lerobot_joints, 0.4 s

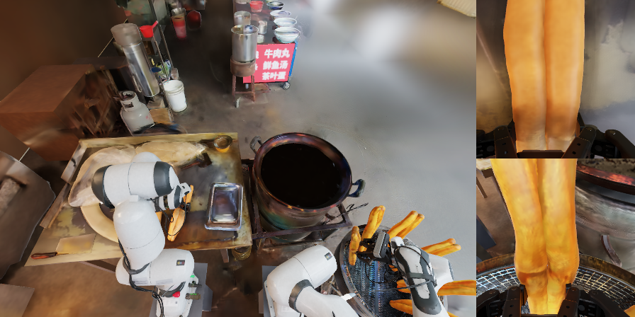R joints 29 -71 -112 -124 -38 112 -109, 179 -631 63, 40 55 -73, 82 -57 2, 47. L joints 4 18 6 -155 0 167 17, 361 330 8, -9 1 -100, -10 -99 0, 71. Camera -120 -38 1156, 62 2 -78, 4 -100 0
{"right_j1.pos": 28.7, "right_j2.pos": -70.9, "right_j3.pos": -111.8, "right_j4.pos": -123.7, "right_j5.pos": -38.4, "right_j6.pos": 112.4, "right_j7.pos": -109.5, "right_grip.pos": 52, "left_j1.pos": 4.0, "left_j2.pos": 18.3, "left_j3.pos": 6.5, "left_j4.pos": -154.5, "left_j5.pos": -0.4, "left_j6.pos": 167.0, "left_j7.pos": 16.6, "left_grip.pos": 79}

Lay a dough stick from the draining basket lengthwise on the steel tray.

{"right_j1.pos": 16.8, "right_j2.pos": -60.7, "right_j3.pos": -96.1, "right_j4.pos": -134.7, "right_j5.pos": -37.2, "right_j6.pos": 113.7, "right_j7.pos": -97.3, "right_grip.pos": 52, "left_j1.pos": 2.0, "left_j2.pos": 6.3, "left_j3.pos": 9.2, "left_j4.pos": -156.8, "left_j5.pos": 2.8, "left_j6.pos": 157.2, "left_j7.pos": 14.7, "left_grip.pos": 78}
